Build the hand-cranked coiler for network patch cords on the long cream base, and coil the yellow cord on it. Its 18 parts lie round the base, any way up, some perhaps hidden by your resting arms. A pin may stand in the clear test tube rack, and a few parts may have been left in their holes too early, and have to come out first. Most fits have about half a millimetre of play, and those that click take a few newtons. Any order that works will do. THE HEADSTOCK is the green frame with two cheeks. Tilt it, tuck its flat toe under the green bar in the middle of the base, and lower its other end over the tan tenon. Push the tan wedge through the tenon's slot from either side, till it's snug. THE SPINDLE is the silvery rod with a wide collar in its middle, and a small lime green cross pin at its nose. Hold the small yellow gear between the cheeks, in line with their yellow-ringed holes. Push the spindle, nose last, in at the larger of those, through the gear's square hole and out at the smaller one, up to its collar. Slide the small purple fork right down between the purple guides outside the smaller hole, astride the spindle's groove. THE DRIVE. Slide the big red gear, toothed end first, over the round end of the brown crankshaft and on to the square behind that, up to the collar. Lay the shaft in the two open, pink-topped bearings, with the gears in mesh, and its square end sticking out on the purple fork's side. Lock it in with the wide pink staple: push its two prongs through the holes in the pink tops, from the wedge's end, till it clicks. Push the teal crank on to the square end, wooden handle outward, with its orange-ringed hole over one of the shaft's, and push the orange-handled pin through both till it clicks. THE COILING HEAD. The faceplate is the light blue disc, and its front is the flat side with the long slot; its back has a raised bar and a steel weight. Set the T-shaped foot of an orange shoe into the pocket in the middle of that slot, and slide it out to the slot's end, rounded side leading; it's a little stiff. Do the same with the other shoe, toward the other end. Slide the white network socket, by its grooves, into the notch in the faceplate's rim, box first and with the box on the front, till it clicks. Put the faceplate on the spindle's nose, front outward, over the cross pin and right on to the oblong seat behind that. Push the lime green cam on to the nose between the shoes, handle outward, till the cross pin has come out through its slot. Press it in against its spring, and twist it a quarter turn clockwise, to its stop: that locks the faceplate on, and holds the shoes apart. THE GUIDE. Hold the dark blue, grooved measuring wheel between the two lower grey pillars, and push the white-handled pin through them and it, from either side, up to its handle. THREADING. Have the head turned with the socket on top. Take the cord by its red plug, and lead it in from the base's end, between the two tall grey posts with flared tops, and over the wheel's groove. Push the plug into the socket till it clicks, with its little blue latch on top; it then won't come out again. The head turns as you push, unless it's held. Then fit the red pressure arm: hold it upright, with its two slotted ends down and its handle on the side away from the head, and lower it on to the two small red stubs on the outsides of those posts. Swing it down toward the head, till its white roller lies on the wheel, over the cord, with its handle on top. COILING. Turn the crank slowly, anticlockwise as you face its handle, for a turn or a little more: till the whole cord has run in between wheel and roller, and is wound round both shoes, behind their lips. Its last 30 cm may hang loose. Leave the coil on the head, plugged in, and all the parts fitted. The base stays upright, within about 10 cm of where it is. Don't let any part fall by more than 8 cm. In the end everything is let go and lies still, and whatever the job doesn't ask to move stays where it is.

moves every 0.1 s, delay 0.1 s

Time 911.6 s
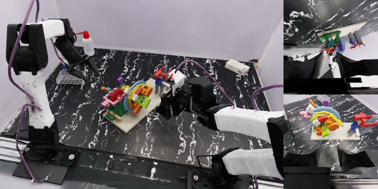C544 R516649395429534562566500576060 L446645427552584485563474574048

hold
hold
hold
hold
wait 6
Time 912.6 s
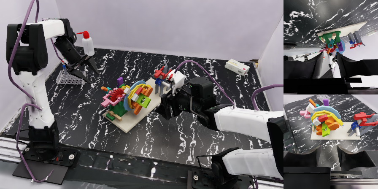C544 R516649395429534562565500576060 L446645427552584485563474574048

done
